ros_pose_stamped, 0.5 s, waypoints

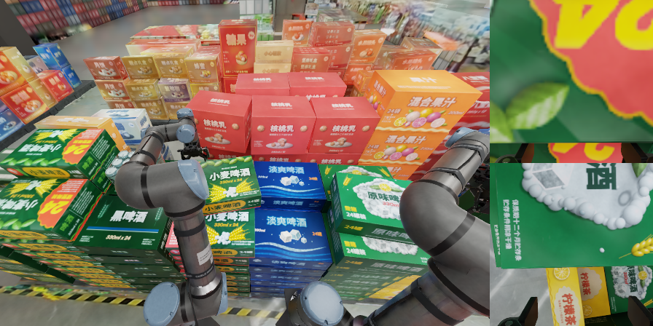R 305 -867 1188, 2 7 -100, 97 -24 1, 87. L 654 253 1087, -13 -2 -99, -16 99 0, 87. Camera -120 -32 1865, 71 2 -71, -1 -100 -3
right_pose: {position: {x: 0.3047, y: -0.8668, z: 1.1882}, orientation: {x: -0.786, y: -0.617, z: -0.032, w: 0.022}}
right_gripper: {position: 0.0871}
left_pose: {position: {x: 0.6540, y: 0.2535, z: 1.0865}, orientation: {x: 0.078, y: -0.995, z: 0.005, w: 0.066}}
left_gripper: {position: 0.0868}

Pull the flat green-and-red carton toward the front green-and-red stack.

right_pose: {position: {x: 0.3061, y: -0.8731, z: 1.1933}, orientation: {x: -0.779, y: -0.626, z: -0.028, w: 0.022}}
right_gripper: {position: 0.0874}
left_pose: {position: {x: 0.6247, y: 0.2553, z: 1.0859}, orientation: {x: 0.106, y: -0.992, z: 0.010, w: 0.071}}
left_gripper: {position: 0.0870}
